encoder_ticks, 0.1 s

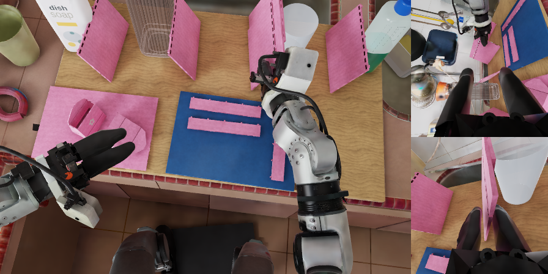R joints -28 -23 -1 9 50 37 -18, 429 -190 80, 91 2 -42, -12 -94 -32, 11. L joints -22 73 -36 -12 16 -33 -2, 278 63 156, 47 -87 -17, -26 5 -96, 34. Camera 91 -47 698, 32 -3 -95, -9 -100 0
1728,1791,2035,2154,2618,2466,1848,11,1793,2875,1634,1910,2229,1673,2030,34

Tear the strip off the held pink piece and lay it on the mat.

1732,1792,2032,2144,2621,2470,1842,11,1793,2875,1634,1910,2229,1673,2030,35
